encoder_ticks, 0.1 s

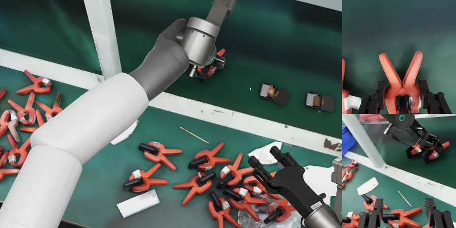R joints 45 75 -81 -118 86 -9 8, 414 -100 157, 61 76 -21, 66 -64 -41, 53. L joints -77 1 90 -28 -113 51 29, 656 66 29, 37 -6 -93, -16 -99 0, 42. Camera 111 3 1049, 35 10 -93, 28 -96 0
2564,2898,1128,708,3023,1944,2141,53,1167,2057,3078,1735,763,2628,2382,42

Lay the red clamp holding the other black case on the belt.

2564,2898,1128,708,3023,1944,2141,54,1166,2058,3077,1733,761,2628,2384,24
